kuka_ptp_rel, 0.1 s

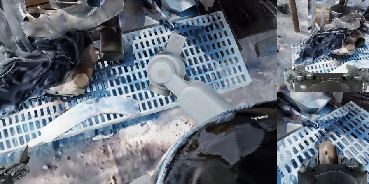R joints -51 79 0 94 70 -21 79, 494 -182 686, 46 -29 -84, -59 -81 -4, 49. L joints 109 -81 -73 -135 -14 35 45, 297 328 874, 78 -22 -59, -25 -97 3, 103. Camera 79 56 1657, 32 -9 -94, -28 -96 0

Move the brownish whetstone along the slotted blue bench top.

R: PTP_REL {A1 0.27, A2 -0.48, A3 -0.66, A4 0.05, A5 0.65, A6 0.67, A7 0.22}
R: GRIP(31.2)
